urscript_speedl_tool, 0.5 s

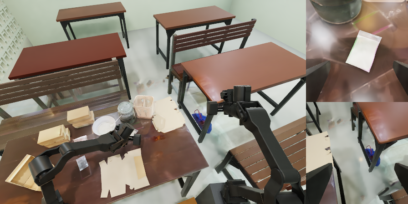R 321 579 487, -4 65 76, 100 1 4, 86. L -176 811 451, 10 77 63, 99 -1 -15, 86. Camera 854, -2 75 67, 100 3 0

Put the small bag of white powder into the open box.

speedl(in_tool([0.000, 0.000, 0.000, 0.00, 0.00, 0.00]), a=5) # right
rq_move(0) # right
speedl(in_tool([0.005, 0.002, 0.030, -0.02, 0.00, 0.03]), a=5) # left
rq_move(16) # left
